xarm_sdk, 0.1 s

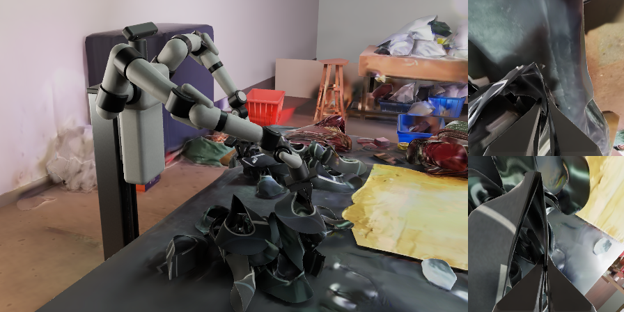R 618 -71 178, 33 13 -94, 87 35 35, 2. L 216 428 103, -6 0 -100, -95 31 6, 8. Camera 924 -1587 887, -33 88 -34, 94 35 0
right.set_servo_cartesian([618.0, -70.8, 177.9, 159.3, 0.2, 112.0])
right.set_gripper_position(19)
left.set_servo_cartesian([215.6, 428.1, 103.3, 176.6, -0.9, -108.3])
left.set_gripper_position(78)

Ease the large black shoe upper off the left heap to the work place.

right.set_servo_cartesian([615.0, -60.5, 148.6, 159.3, -0.7, 113.2])
right.set_gripper_position(0)
left.set_gripper_position(0)
